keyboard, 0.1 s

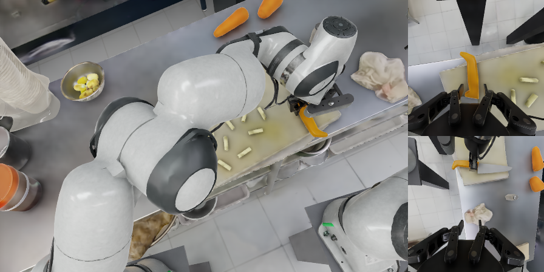R 452 635 469, -6 98 20, -27 -21 94, 44. L 209 814 425, -1 100 -1, -97 -2 -24, 57. Camera 886, -13 91 39, 99 14 0

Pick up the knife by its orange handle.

R> a1 w1 L> f3
